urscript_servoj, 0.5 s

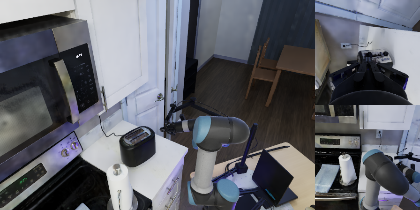R joints -293 -87 136 -166 -26 27, 525 162 187, 53 75 -39, -19 -34 -92, 1. Camera -483 565 1121, 78 -28 -56, -34 -94 0
servoj([-5.1194, -1.5109, 2.3707, -2.8909, -0.4453, 0.4651])
rq_move(251)

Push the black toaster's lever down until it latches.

servoj([-5.1249, -1.4468, 2.3257, -2.8216, -0.3362, 0.3972])
rq_move(253)
